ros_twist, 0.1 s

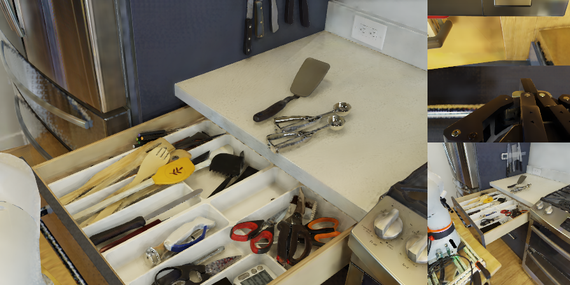R 152 329 -89, 37 -5 -93, 14 99 0, 0. Camera -112 -465 670, 59 56 -58, 69 -73 0

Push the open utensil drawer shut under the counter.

twist: {linear: {x: 0.102, y: -0.013, z: 0.001}, angular: {x: 0.00, y: -0.01, z: -0.03}}
gripper: {position: 0.000}
